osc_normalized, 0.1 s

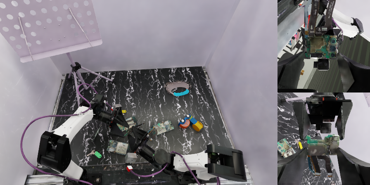R 182 29 208, 62 77 11, 34 -39 85, 60. L 196 58 217, -30 -90 -30, 35 -40 85, 70. Camera -93 -18 974, 56 0 -83, -4 -100 -3

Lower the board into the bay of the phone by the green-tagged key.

[0.000, 0.000, 0.000, 0.000, 0.000, 0.000, -0.18, -0.010, -0.010, -0.006, 0.001, 0.002, -0.010, -0.51]
